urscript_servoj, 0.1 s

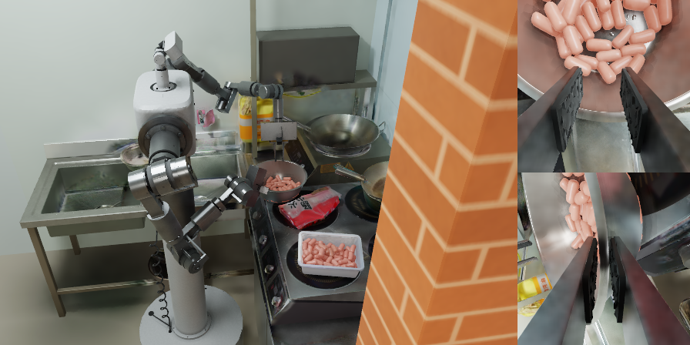R joints 104 -102 -119 -97 13 66 71, 375 92 101, 51 60 -62, -40 -47 -79, 8. L joints -126 -60 142 -108 -60 88 39, 471 291 125, -2 -35 -94, -99 12 -3, 27. Camera 116 -1552 1328, 11 82 -56, 99 -14 0
servoj([1.8236, -1.7844, -2.0847, -1.6902, 0.2327, 1.1546, 1.2355]) # right
rq_move(233) # right
servoj([-2.2027, -1.0396, 2.4847, -1.8884, -1.0404, 1.5361, 0.6873]) # left
rq_move(181) # left

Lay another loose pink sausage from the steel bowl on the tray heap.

rq_move(245) # right
servoj([-2.1419, -1.0436, 2.4890, -1.8518, -0.9942, 1.4958, 0.7345]) # left
